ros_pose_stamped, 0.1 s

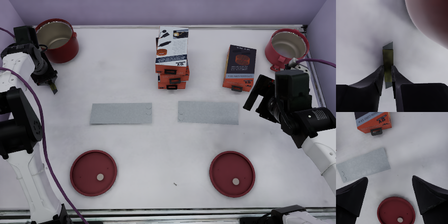R 330 -270 163, 67 -12 -73, -36 -92 -18, 82. L 517 437 17, 38 21 -90, 50 -87 0, 16. Camera -2 28 854, 42 -3 -91, -3 -100 2
right_pose: {position: {x: 0.3295, y: -0.2701, z: 0.1630}, orientation: {x: -0.908, y: 0.202, z: -0.366, w: 0.016}}
right_gripper: {position: 0.0816}
left_pose: {position: {x: 0.5174, y: 0.4368, z: 0.0170}, orientation: {x: -0.942, y: -0.252, z: -0.215, w: 0.056}}
left_gripper: {position: 0.0163}

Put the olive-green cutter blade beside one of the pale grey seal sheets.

right_pose: {position: {x: 0.3296, y: -0.2701, z: 0.1631}, orientation: {x: -0.908, y: 0.202, z: -0.366, w: 0.016}}
left_pose: {position: {x: 0.5124, y: 0.4355, z: 0.0112}, orientation: {x: -0.944, y: -0.250, z: -0.206, w: 0.059}}
left_gripper: {position: 0.0088}
